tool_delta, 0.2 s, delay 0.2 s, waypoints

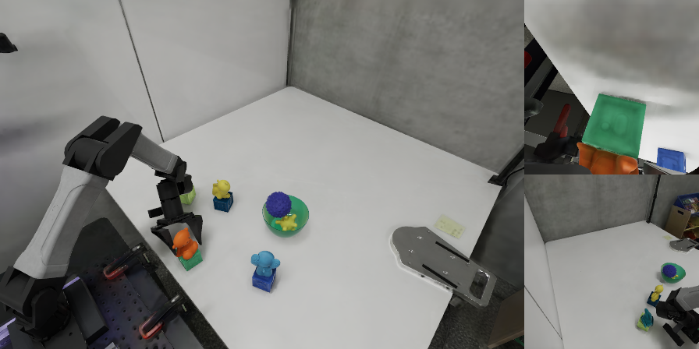R -207 666 402, 24 73 -64, 75 27 60, 74. Camera 741, 1 69 73, 100 -1 0

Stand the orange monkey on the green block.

R518496432480504494499
